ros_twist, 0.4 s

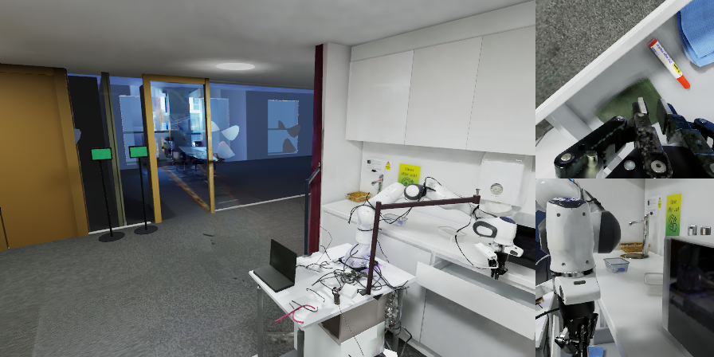R 317 -644 -3, 3 4 -100, 57 82 5, 17. Camera -1462 -1264 862, 47 85 -22, 87 -49 0

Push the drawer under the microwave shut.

twist: {linear: {x: -0.010, y: 0.013, z: 0.018}, angular: {x: -0.03, y: 0.05, z: 0.25}}
gripper: {position: 0.017}
